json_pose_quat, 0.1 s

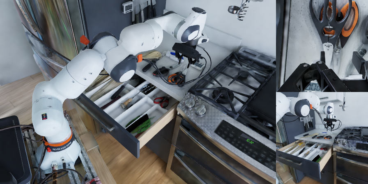R 770 78 95, 2 10 -100, -47 88 8, 52. Camera 33 -660 873, 35 61 -71, 87 -50 0
{"arm": {"position": [0.770, 0.078, 0.095], "rotation": [0.020, -0.240, 0.970, 0.046], "gripper": 0.052}}

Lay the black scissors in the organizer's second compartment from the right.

{"arm": {"position": [0.778, 0.075, 0.093], "rotation": [0.022, -0.249, 0.967, 0.046]}}
